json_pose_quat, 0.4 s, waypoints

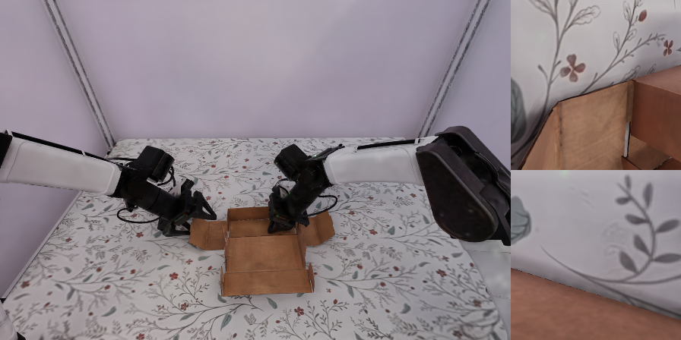R 343 -16 15, -5 51 -86, 4 -86 -51, 0. L 337 160 44, 14 -63 -76, 5 -76 64, 80. Camera -91 8 578, 77 2 -64, 2 -100 -2
{"right": {"position": [0.343, -0.016, 0.015], "rotation": [0.263, -0.964, -0.023, 0.019], "gripper": 0.000}, "left": {"position": [0.337, 0.160, 0.044], "rotation": [0.341, 0.937, 0.045, 0.056], "gripper": 0.080}}

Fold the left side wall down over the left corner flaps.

{"right": {"position": [0.341, -0.018, 0.010], "rotation": [0.251, -0.968, -0.022, 0.022]}, "left": {"position": [0.343, 0.124, 0.038], "rotation": [0.340, 0.937, 0.055, 0.056]}}
